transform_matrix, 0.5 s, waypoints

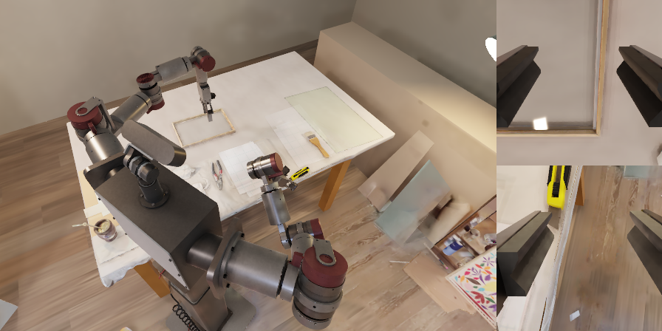R 487 -114 112, 63 -13 -77, -24 -97 -2, 52. L 561 439 144, 1 -1 -100, -48 -88 0, 55. Camera -220 -413 1154, 50 37 -78, 60 -80 0
right matrix: 0.741 -0.238 0.628 0.487 -0.198 -0.971 -0.135 -0.114 0.641 -0.024 -0.767 0.112; gripper: 0.052
left matrix: 0.879 -0.477 0.008 0.561 -0.477 -0.879 -0.008 0.439 0.011 0.003 -1.000 0.144; gripper: 0.055

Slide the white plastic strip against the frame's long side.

right matrix: 0.739 -0.228 0.634 0.487 -0.188 -0.973 -0.130 -0.114 0.647 -0.023 -0.762 0.112
left matrix: 0.880 -0.476 0.002 0.560 -0.476 -0.880 -0.006 0.439 0.004 0.005 -1.000 0.142; gripper: 0.056
